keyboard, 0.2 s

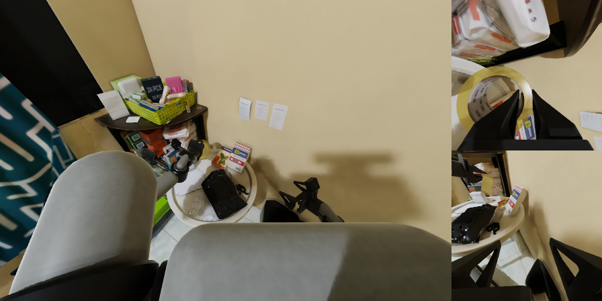R 271 557 313, -51 31 80, 84 0 54, 89. L -133 503 541, 17 28 95, 35 -91 21, 22. Base. Camera 663, 0 72 70, 100 0 0

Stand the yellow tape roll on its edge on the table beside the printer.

L> a6 f9 s1 q6 l6 x22
